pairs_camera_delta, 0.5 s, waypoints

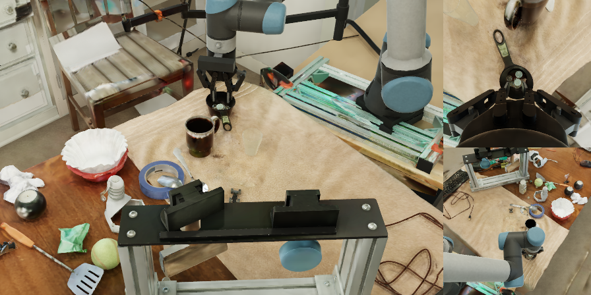R 0 -145 1448, 0 74 67, -98 -12 14, 31. Camera 910, 0 -75 -67

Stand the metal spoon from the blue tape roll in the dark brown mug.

position x=-1 y=-40 z=-38 rotation rx=+0.0 ry=-0.3 rz=-0.2 grip=+1
